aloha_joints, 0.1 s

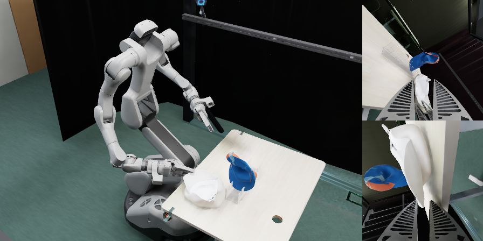R joints -99 -5 25 -86 87 -57 23, 273 -190 35, 84 52 -15, -24 11 -96, 28. L joints 121 22 -1 -128 -66 17 -22, 231 56 178, 78 -62 -11, -25 -46 85, 45. Base. Camera 1011 -1356 1321, -47 68 -56, 82 57 0
[2.109, 0.378, -0.026, -2.231, -1.152, 0.292, -0.379, 0.37, -1.725, -0.089, 0.438, -1.502, 1.525, -0.997, 0.402, 0.23, 0.000, 0.000, 0.000]

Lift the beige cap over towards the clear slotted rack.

[2.109, 0.378, -0.026, -2.231, -1.153, 0.292, -0.379, 0.38, -1.716, -0.094, 0.429, -1.495, 1.530, -0.985, 0.395, 0.23, 0.000, 0.000, 0.000]
